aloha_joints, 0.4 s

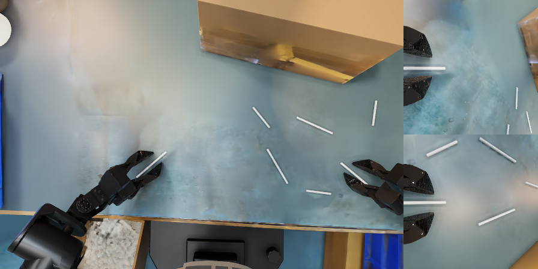R joints 39 -31 -24 -122 12 29 64, 255 -366 13, 32 38 -87, 77 -64 0, 30. L joints 40 42 -2 -133 11 34 -22, 270 173 12, 46 -52 -72, -75 -66 0, 30. Camera 298 -3 871, 5 5 -100, 2 -100 -5
[0.703, 0.733, -0.041, -2.320, 0.192, 0.597, -0.382, 0.33, 0.680, -0.534, -0.412, -2.129, 0.208, 0.509, 1.118, 0.33]

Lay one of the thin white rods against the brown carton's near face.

[0.692, 0.728, -0.054, -2.308, 0.188, 0.591, -0.378, 0.32, 0.672, -0.534, -0.404, -2.120, 0.211, 0.504, 1.114, 0.33]
